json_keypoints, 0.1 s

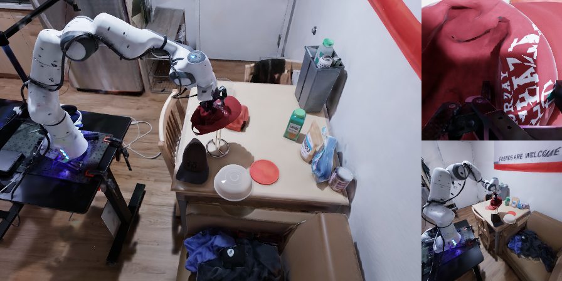R 693 251 309, 23 21 -95, 67 67 31, 65. Camera 825 -733 1253, -10 63 -77, 98 18 1
{"arm": {"points": [664.4, 225.5, 422.4, 664.2, 222.3, 295.2, 721.0, 279.2, 321.9]}}

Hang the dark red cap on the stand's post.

{"arm": {"points": [674.2, 227.8, 406.8, 690.5, 241.2, 286.5, 720.3, 272.2, 302.8]}}
